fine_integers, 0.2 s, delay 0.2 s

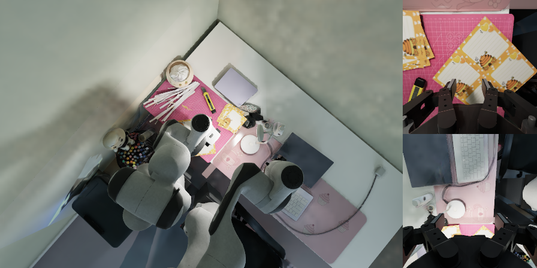R 332 -136 310, 1 1 -100, -100 0 -1, 85. L 292 182 77, 0 -1 -100, -100 0 0, 45. Camera 207 111 1483, 5 4 -100, 65 -76 0
33192,-13580,30968,-22111,22203,-1,8494,29228,18220,7701,22153,-22143,101,4471

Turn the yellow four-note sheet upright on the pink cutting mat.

33191,-13580,30967,-22111,22203,0,8494,28882,18643,4706,22018,-22242,-37,4500
